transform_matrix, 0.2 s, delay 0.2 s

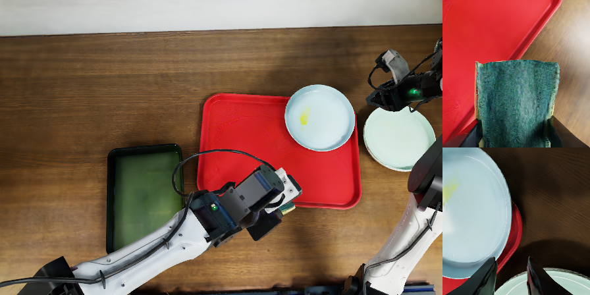R 462 -360 102, 28 42 -86, 52 -82 -24, 23. L 193 -76 133, 21 -53 -83, -85 -51 11, 39. Camera 36 37 898, 36 -2 -93, -4 -100 0
right matrix: 0.807 0.521 0.280 0.462 0.383 -0.821 0.424 -0.360 0.450 -0.235 -0.861 0.102; gripper: 0.023
left matrix: 0.479 -0.853 0.207 0.193 -0.681 -0.510 -0.526 -0.076 0.554 0.111 -0.825 0.133; gripper: 0.039

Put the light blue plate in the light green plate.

right matrix: 0.783 0.543 0.303 0.475 0.398 -0.812 0.426 -0.347 0.477 -0.214 -0.852 0.098; gripper: 0.022
left gripper: 0.028
